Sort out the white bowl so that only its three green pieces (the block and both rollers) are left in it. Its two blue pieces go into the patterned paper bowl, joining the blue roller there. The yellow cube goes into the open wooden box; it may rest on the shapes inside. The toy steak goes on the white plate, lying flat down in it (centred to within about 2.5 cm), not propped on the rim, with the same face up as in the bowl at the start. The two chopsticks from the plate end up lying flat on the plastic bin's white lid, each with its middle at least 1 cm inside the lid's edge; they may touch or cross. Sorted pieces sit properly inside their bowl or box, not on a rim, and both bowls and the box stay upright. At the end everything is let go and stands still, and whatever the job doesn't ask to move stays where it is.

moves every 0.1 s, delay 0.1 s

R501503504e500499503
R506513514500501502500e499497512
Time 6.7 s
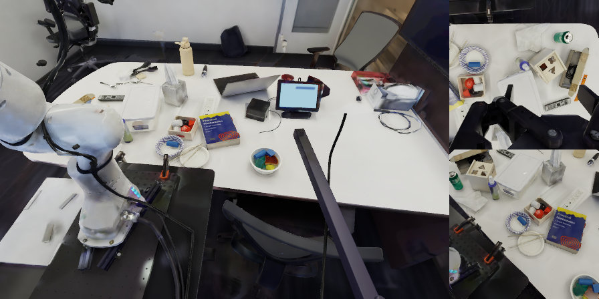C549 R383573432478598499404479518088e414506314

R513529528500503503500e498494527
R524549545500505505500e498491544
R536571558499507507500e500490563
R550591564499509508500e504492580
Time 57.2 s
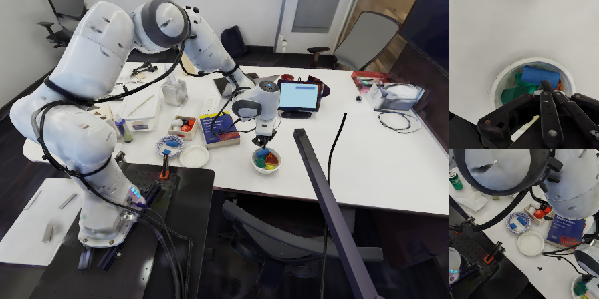C549 R551694421508599507585489552000e458555398

R497489489511510493540
R495487484513511492540
R490483482513510494540
R490481487509506497540
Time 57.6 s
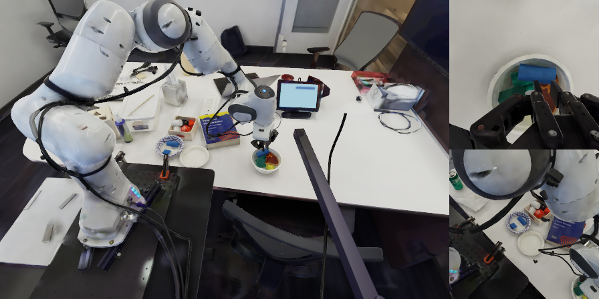C549 R552694419516598514588479543024e459553396

R491481493506503499540
R491484497504501500540
R491488499503500500536
R491491499502500500528
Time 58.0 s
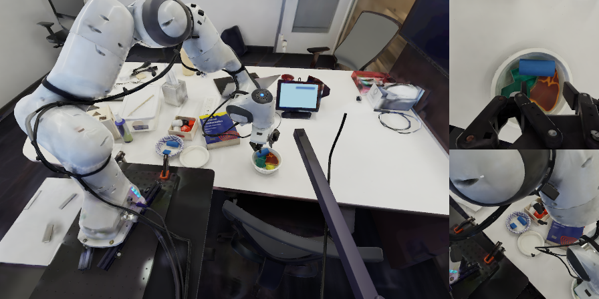C549 R552692417518597519589476538058e461549393

R492492498501500500519
R494493498501500500511
R496494498
R498496498
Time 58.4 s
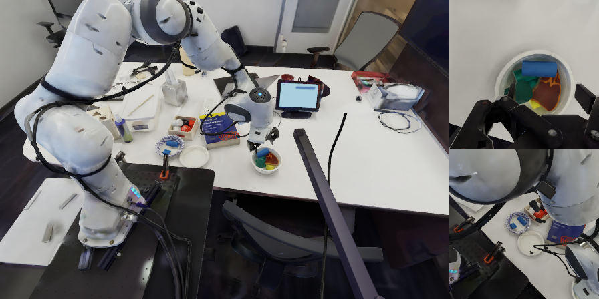C549 R550690417518596520589475538082e461547392

R500498499
hold
R501502501
R500503501
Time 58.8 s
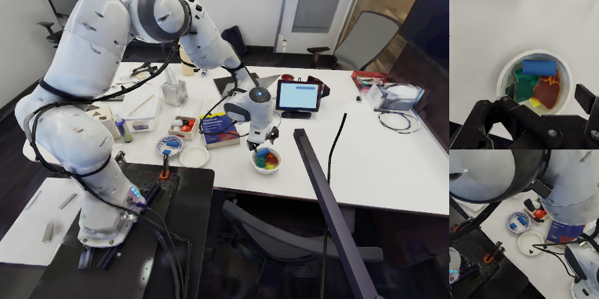C549 R550689417518596520589475538082e461546391

R501503501
R501502500
R502502499
R502502499
R502502499
R502502499
R502504500499500500491
R502505501499500500491
R503512504499501500493
